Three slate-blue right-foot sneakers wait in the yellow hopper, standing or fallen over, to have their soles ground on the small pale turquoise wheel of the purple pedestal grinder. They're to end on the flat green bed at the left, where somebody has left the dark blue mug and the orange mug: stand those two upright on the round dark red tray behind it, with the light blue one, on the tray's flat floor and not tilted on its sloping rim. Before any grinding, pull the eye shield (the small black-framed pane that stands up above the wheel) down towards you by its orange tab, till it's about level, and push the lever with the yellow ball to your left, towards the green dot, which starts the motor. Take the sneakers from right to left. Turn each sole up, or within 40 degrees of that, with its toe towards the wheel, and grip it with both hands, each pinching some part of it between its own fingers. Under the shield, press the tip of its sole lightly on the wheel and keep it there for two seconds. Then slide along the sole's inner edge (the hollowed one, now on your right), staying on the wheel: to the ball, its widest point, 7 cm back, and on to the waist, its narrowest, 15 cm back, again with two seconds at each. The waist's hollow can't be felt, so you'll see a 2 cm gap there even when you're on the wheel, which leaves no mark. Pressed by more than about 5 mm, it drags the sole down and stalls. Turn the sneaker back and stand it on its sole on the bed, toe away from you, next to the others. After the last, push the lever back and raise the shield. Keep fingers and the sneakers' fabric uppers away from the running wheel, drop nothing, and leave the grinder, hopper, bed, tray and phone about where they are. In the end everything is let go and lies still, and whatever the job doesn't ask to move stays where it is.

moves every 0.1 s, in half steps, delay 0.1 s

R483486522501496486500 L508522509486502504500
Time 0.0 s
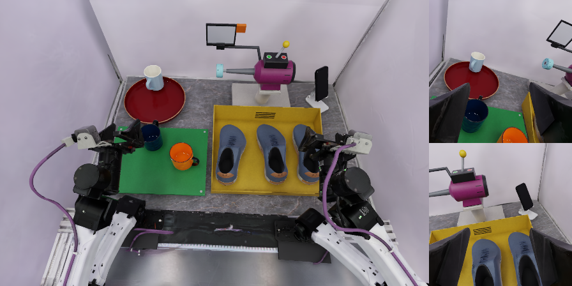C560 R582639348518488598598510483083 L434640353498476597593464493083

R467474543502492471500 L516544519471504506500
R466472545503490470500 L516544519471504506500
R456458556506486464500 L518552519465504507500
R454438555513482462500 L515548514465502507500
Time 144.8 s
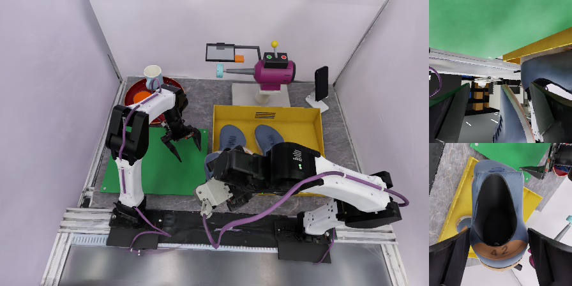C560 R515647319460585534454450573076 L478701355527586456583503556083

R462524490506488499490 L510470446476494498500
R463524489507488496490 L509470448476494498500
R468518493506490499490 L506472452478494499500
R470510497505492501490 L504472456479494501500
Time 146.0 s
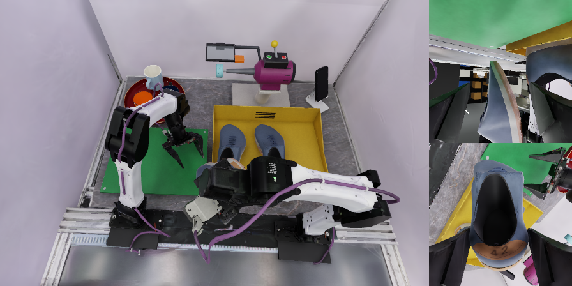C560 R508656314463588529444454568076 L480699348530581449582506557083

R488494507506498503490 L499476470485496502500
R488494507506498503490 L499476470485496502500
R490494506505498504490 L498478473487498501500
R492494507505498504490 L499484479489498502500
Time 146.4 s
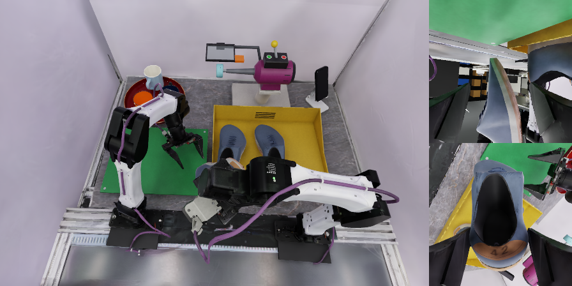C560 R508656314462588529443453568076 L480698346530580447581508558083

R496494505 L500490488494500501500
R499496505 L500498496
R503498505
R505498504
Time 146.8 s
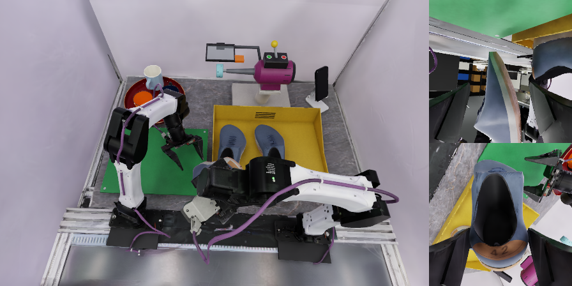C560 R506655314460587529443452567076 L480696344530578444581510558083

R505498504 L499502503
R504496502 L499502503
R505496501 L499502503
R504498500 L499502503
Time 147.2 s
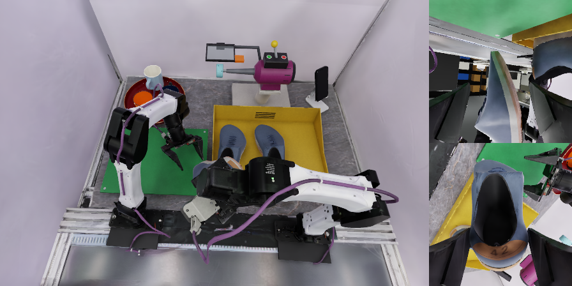C560 R506656315461587530443451566076 L480696344530578444581511558083

R504498500
R504498500
R503496501
R503496501
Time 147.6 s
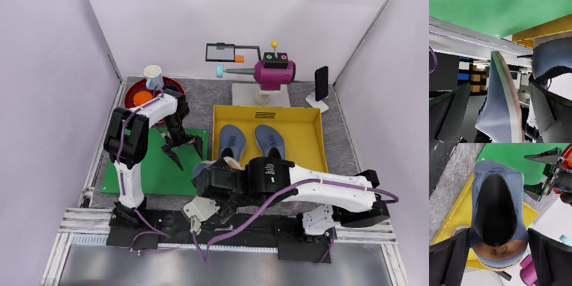C560 R506656315461587531443451566076 L480696344530578444581511558083

R503496501
R503496501
hold
hold
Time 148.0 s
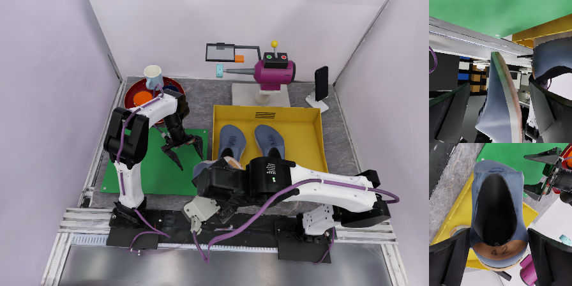C560 R507655315461587531443451566076 L480696344530578444581511558083

hold
hold
hold
hold
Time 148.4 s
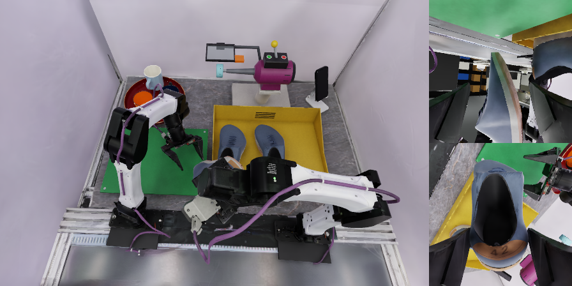C560 R507655315460587531444451566076 L480696344530578444581511558083

hold
hold
hold
hold
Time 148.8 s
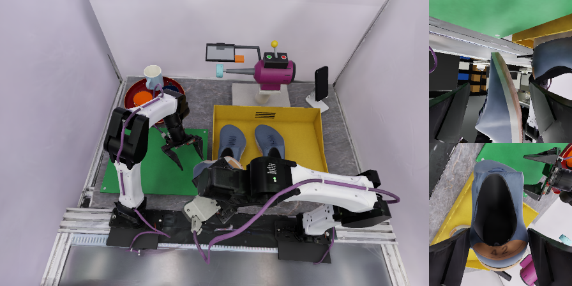C560 R507655315460587531444451566076 L480696344530578444581511558083

hold
hold
hold
hold
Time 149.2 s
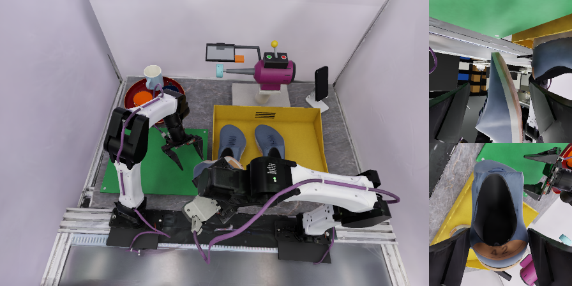C560 R507655315461587531443451566076 L480696344530578445581510558083

hold
hold
hold
hold
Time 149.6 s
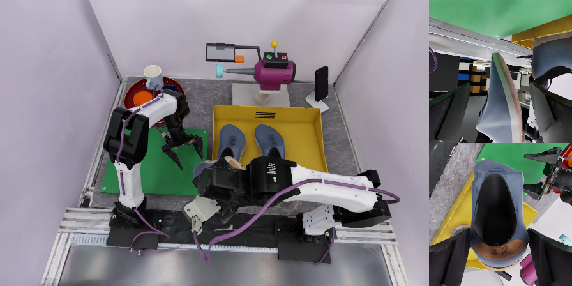C560 R507655315461587531443451566076 L480696344530578445581510558083

hold
hold
hold
hold
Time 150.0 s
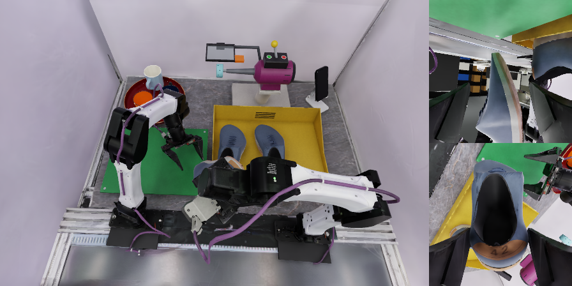C560 R507655315461587531443451566076 L480696344530578445581510558083

hold
hold
hold
hold
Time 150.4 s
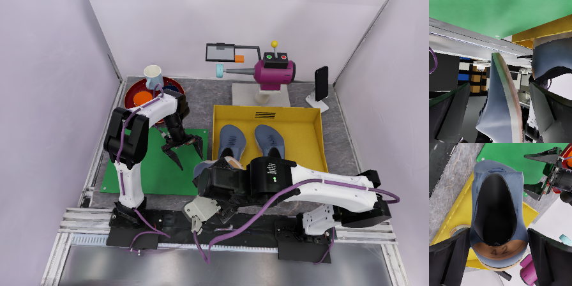C560 R507655315461587531443451566076 L480696344530578445581510558083

hold
hold
hold
hold
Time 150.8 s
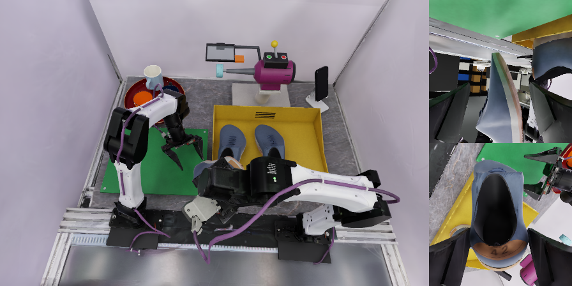C560 R507655315461587531443451566076 L480696344530578445581510558083

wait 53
L510494489501500497500
L517488478502500496500
L526484466
L533478457504498495500
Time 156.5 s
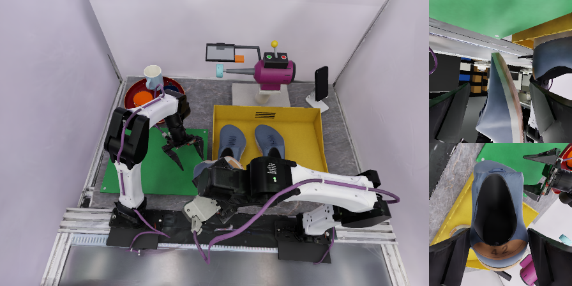C560 R507655315461587531443451566076 L481696343529578445582510556083

L537476448501494495500
L539480449498492497500
L529486462496490498500
L527490468495490499500
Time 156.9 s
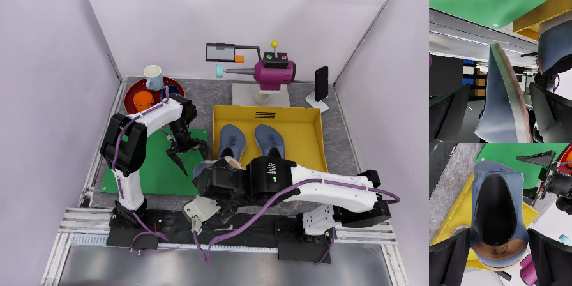C560 R507655315461587531443451566076 L486693336528580447584507554083

L524492470495490499500
L524492470496490498500
L524490470496492498500
L521490473495492496500
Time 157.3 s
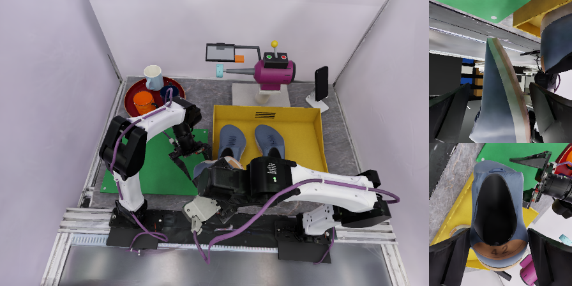C560 R507655315461587531443451566076 L489692333528580447583507555083

L518490475495492496500
L512494481494492497500
L513494478496492498500
L514492480496492498500
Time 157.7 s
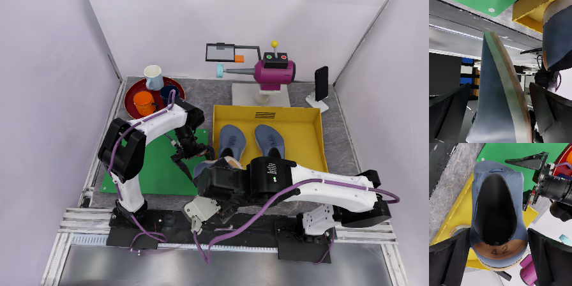C560 R507655315461587531443451566076 L491692331529580447583507555083

L515492477496492498500
L512492481496492498500
L508494486495492496500
L506496490494494497500
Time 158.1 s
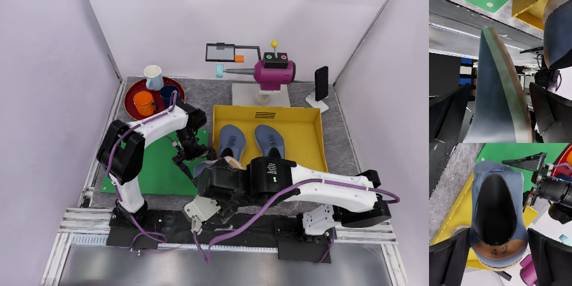C560 R507655315461587531443451566076 L493691329529580447583507556083

L504496491495494496500
L504496491496494498500
L504498491496494498500
L502498492496496498460
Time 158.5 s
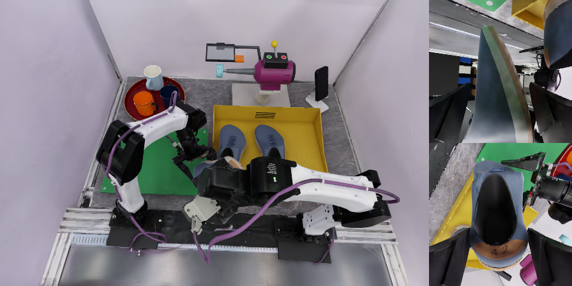C560 R507655315461587531443451566076 L493691328530579447582507557083

L501496495496496498460
L503498498499498498460
L502498499499500498460
L502496499499500498460
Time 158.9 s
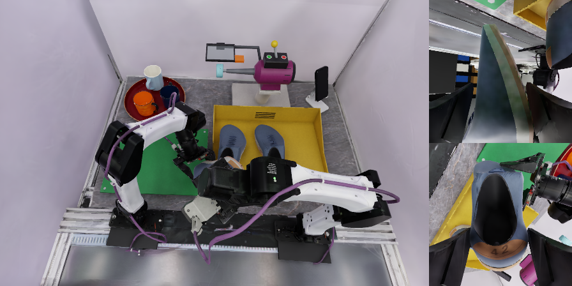C560 R507655315460587530443451566076 L493691328531579447581508558074

L502496499499500498460
hold
hold
hold
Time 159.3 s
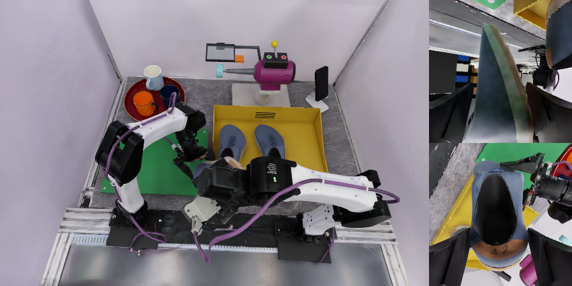C560 R507655315460587530443451566076 L493691328531579447581508558074

hold
hold
hold
hold
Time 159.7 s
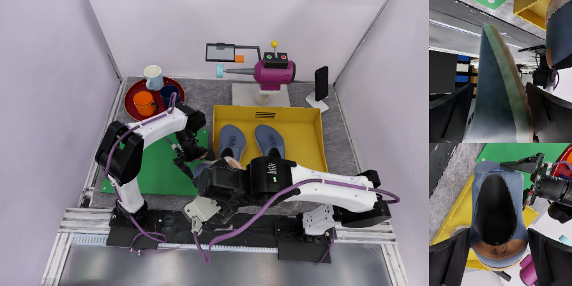C560 R507655315460587530443451566076 L493691328531579447581508558074

hold
hold
hold
hold
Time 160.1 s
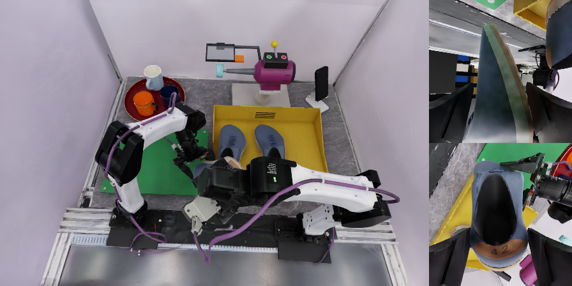C560 R507655315460587530443451566076 L493691328531579447581508558074

hold
hold
hold
hold
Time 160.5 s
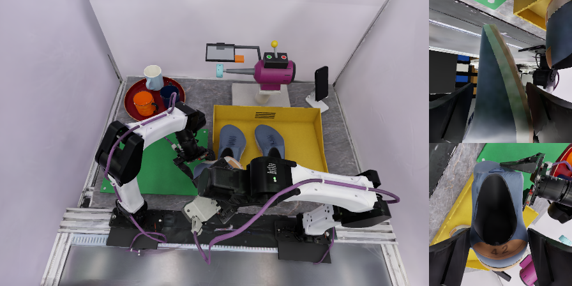C560 R507655315460587530443451566076 L493691328531579447581508558074

hold
hold
hold
hold
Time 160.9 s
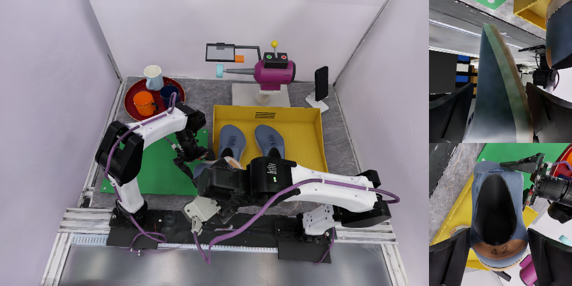C560 R507655315460587530443451566076 L493691328531579447581508558074

hold
hold
hold
hold
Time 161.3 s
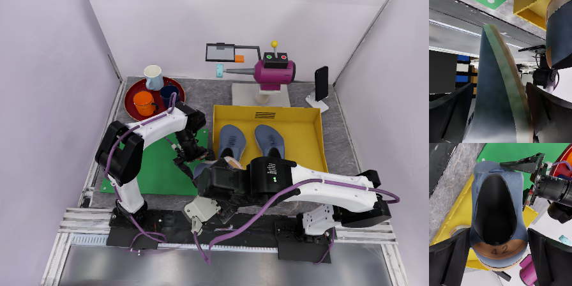C560 R507655315460587530443451566076 L493691328531579446581508558074

hold
hold
hold
hold
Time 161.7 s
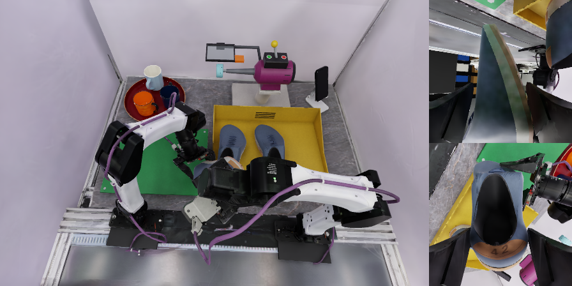C560 R507655315460587530443451566076 L493691328531579446581508558074

hold
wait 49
R494498506506498494490 L496494514507498496490
R489494513511494491490 L496490528511494491490
R481488530522488482490 L493480551523488484490
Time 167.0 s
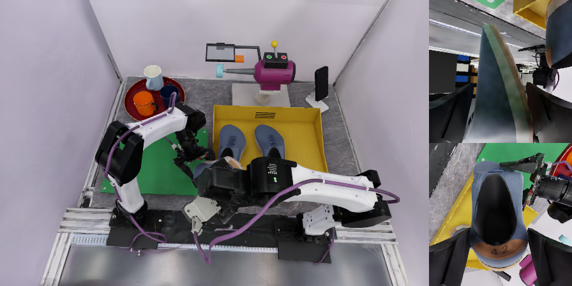C560 R507655315461587531443451566076 L493691328531579447581507558073

R472484542532484476490 L490472573532484476490
R472482551538480470490 L492466588539480472490
R473484556541478467490 L497466597544480469490
R478486557541480464490 L504466597543480467490
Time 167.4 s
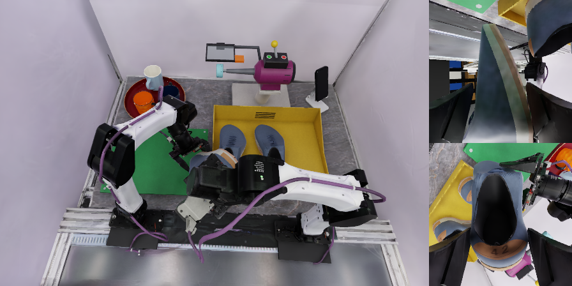C560 R502652320465585539435448555076 L490687336542581458577493564073

R481488558540480462490 L509466597544480465490
R486490559541480459490 L514468599543480463490
R489492560540480458490 L519468598544480460490
R495496559540480458490 L526468599544482460490
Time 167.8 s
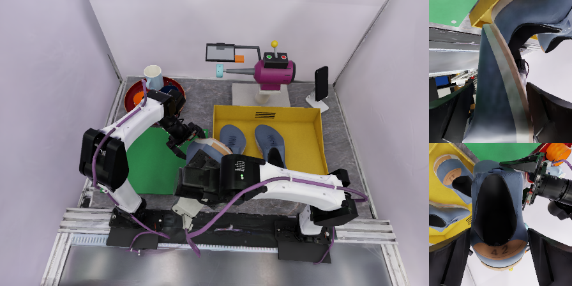C560 R498650326474582552423450540076 L489682348556579477568471567073

R499500557539480456490 L529470597543482458490
R505506555538482454490 L536476592542484457490
R508514556537482453490 L540482590542484454490
R511524554536484451490 L546490589542484454490
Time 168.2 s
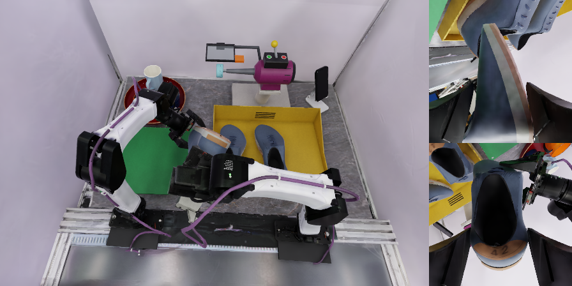C560 R497649333482576563413458525076 L492679359570571494556450566073

R516528555538484450490 L551490591541484452490
R525532555537484448490 L557490589543484451490
R534532554535484449490 L563488591544484448490
R542536552532484448490 L572490585541486448490
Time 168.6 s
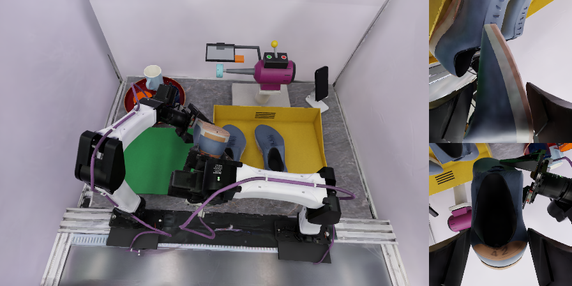C560 R499654340493567574405473515076 L497681370582557509540432561073

R547536549530486449490 L576492581541488448490
R539526538524490458490 L564488565535492456490
R535522532520490463490 L557484557534492459490
R531518526516490465490 L549480552534492463490
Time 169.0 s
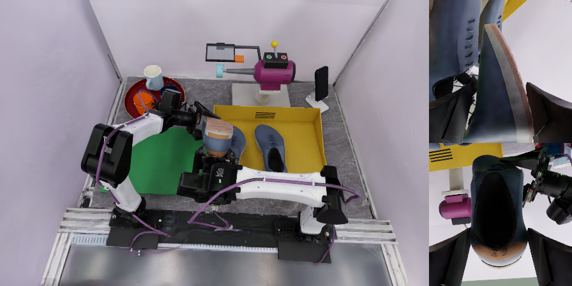C560 R504660346501558582401490508076 L505684378589541518525421556073

R532520523516490468490 L549482548533492466490
R529520518512492470490 L542484540531492470490
R522514513511492475490 L534482533529492474490
R519510509507492477490 L528480528527490475490
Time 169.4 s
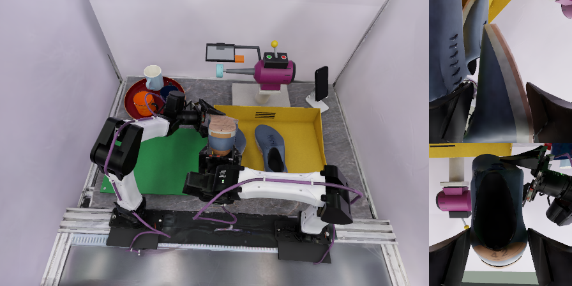C560 R508664349505551586400500506076 L510685383593530522515415551073

R518510508506492478490 L525480527526490478490
R517512506504492479490 L526484524524490479490
R517512506505494481490 L526484524524490479490
R517514506505494481490 L525486522524490479490
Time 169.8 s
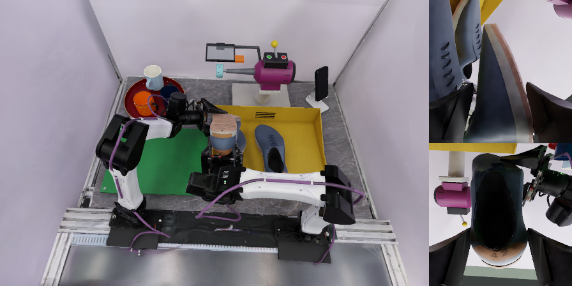C560 R509665351507547588400505505076 L513685385594523524509413548073

R514510504501494483490 L518484519522490482490
R512504500499494487490 L515480517521490485490
R508500498498494489490 L510478513521490488490
R507500496498494489490 L510478513521490488490
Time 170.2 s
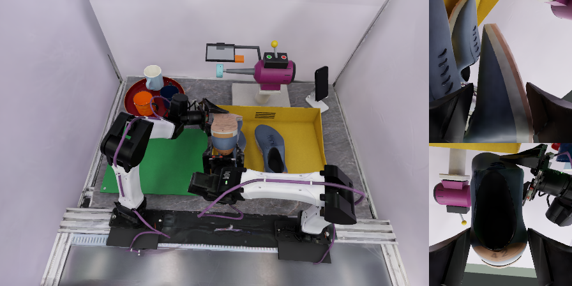C560 R510667352508545589400509504076 L514686386595520524506412548073

R507502496498496489490 L510480513522490489490
R507502496498496489490 L509480511522490489490
R507504496498496492490 L509480511522490489490
R507504496498496492490 L508480514523490491490
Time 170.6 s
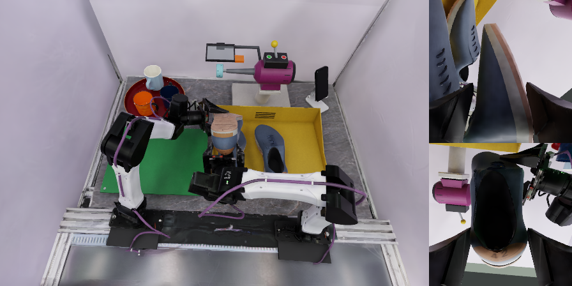C560 R511666352508545589401510504076 L515686386595519524505413548073

R505504497499498494490 L506478515525492492490
R501504497 L503476517525492492490
R497504499 L500476516525494495490
R497504499 L500476516525494495490
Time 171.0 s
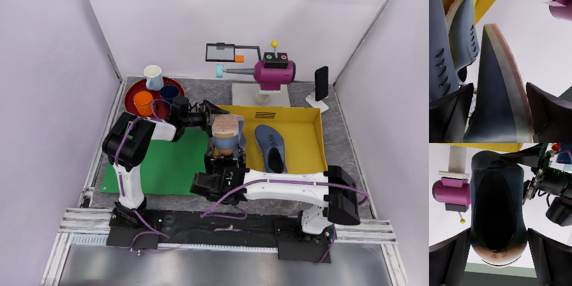C560 R512666352508545589401512503076 L516686386595517525503413549073

R497504499 L499476514523494496490
R497502499 L499480514521496497490
R497502499 L499484510518496499490
R496502500 L500490507513498499490
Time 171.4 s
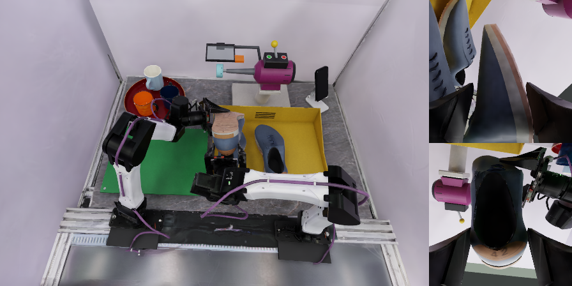C560 R512666351508545589401514502076 L516684387595514528500410544073

R496502500 L499494505509498499490
R496500500 L499496503
R496500500
R496498500
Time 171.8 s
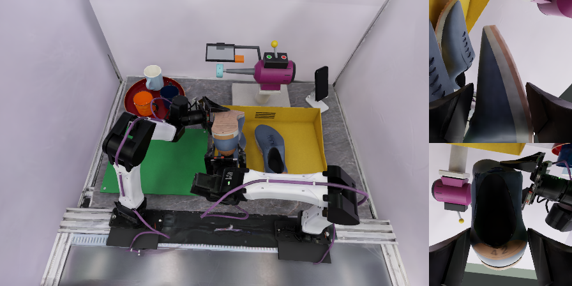C560 R512667351509545589401515502076 L516684388595512530500408540073

R496498500
R496498500
R496498500
R496496500
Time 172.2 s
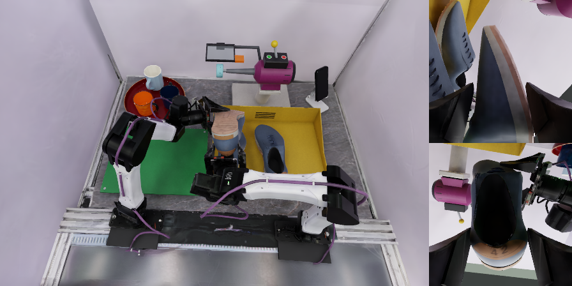C560 R512667351509545589401515502076 L516684388594512530500408539072

R497496499
R497496499
R498496501
R498496501
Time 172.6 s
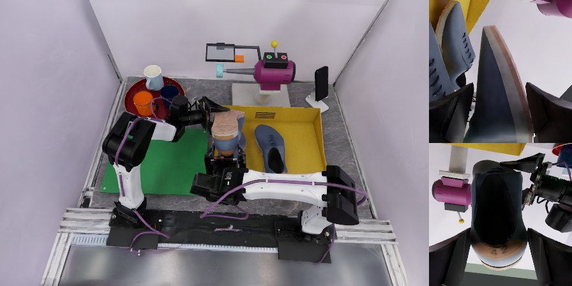C560 R512667352509545589401515502076 L516684388594512530500408539072

R498496501
R497496499
R497496499
R498496501
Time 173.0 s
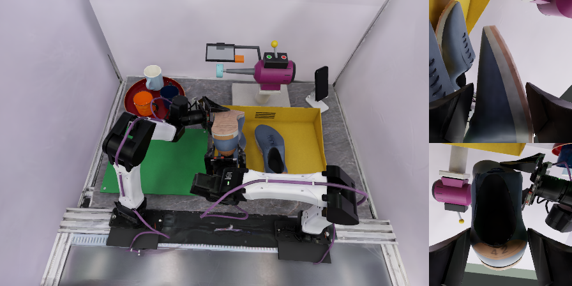C560 R512667351509545589401515502076 L516684388594512530500408539072

R498496501
R498496501
R497496499
R498496501
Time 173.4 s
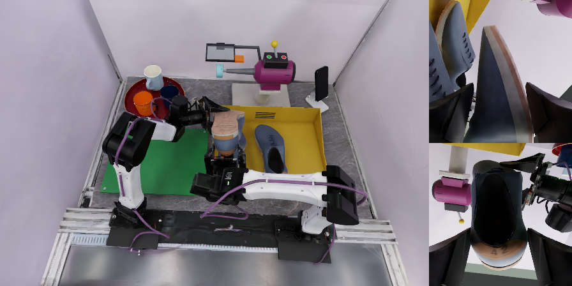C560 R512667351509545589401515502076 L516684388594512530500408539072

R498496501
R498496501
R497496499
R497496499
